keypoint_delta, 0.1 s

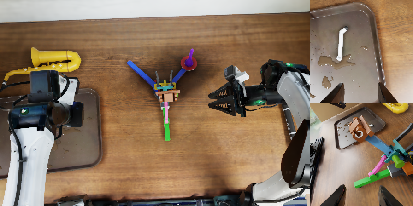R 169 693 275, -94 34 2, 16 37 92, 34. L -238 704 241, -1 93 36, 100 2 -3, 34. Camera 890, 0 93 36, 100 0 0

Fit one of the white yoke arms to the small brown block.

R500500500 L469540502511502480520507487
